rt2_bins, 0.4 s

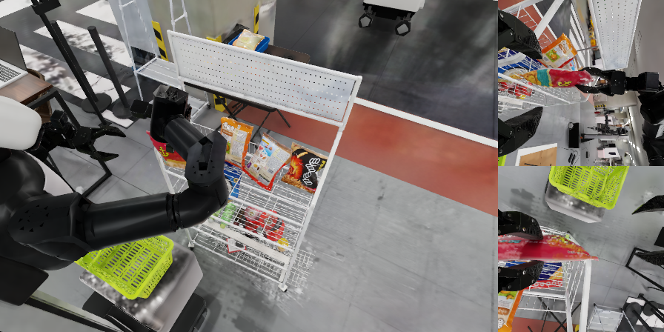R 449 -90 286, 12 33 -93, 93 29 22, 35. L 362 81 280, 41 -90 -18, -91 -38 -15, 82. Camera -28 -662 1043, 54 29 -79, 47 -88 0

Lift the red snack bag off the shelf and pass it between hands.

0 118 122 139 129 120 142 255 143 95 122 128 128 128 40
